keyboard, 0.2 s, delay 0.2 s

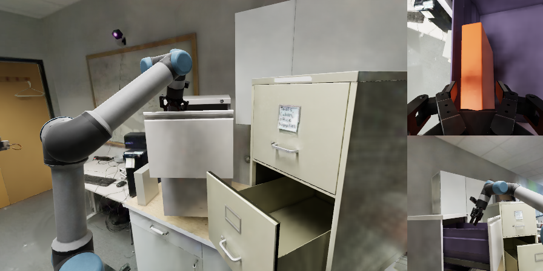R -156 132 986, -22 89 40, 96 28 -10, 58. Camera 749, -1 24 97, 100 4 0

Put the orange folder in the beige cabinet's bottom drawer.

> d1 f10 w2
